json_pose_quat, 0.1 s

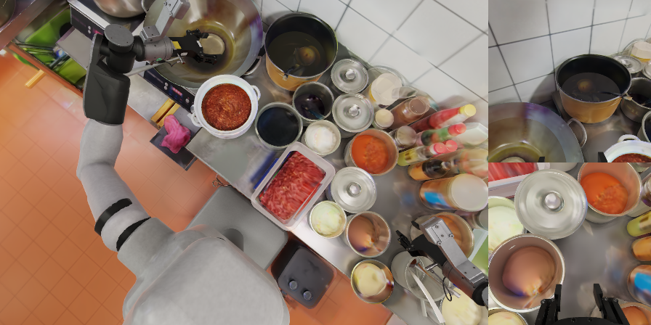R 408 -330 432, 29 40 -87, 93 -33 15, 41. L 469 426 483, 76 -31 -57, -38 -92 -1, 70. Camera 173 63 1187, 13 10 -99, 63 -78 0
{"right": {"position": [0.408, -0.330, 0.432], "rotation": [0.079, -0.780, -0.572, -0.241], "gripper": 0.041}, "left": {"position": [0.469, 0.426, 0.483], "rotation": [0.086, 0.869, -0.176, 0.454], "gripper": 0.070}}

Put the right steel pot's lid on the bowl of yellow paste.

{"right": {"position": [0.416, -0.266, 0.422], "rotation": [0.107, -0.783, -0.574, -0.217], "gripper": 0.042}}
